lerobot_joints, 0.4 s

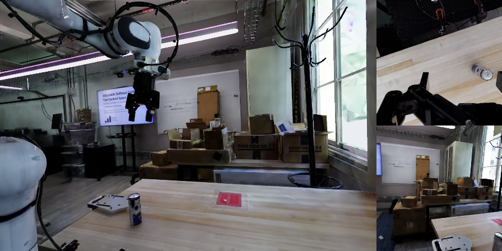R joints -10 -31 -13 -127 -5 86 -6, 303 -154 470, -18 11 -98, 31 95 6, 86. Camera -212 -494 473, 95 30 -4, 30 -95 -6
{"j1.pos": -10.0, "j2.pos": -31.0, "j3.pos": -13.3, "j4.pos": -127.2, "j5.pos": -5.0, "j6.pos": 85.8, "j7.pos": -5.9, "grip.pos": 100}

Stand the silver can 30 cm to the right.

{"j1.pos": -8.3, "j2.pos": -30.9, "j3.pos": -11.9, "j4.pos": -134.2, "j5.pos": -4.2, "j6.pos": 94.8, "j7.pos": -5.2, "grip.pos": 100}
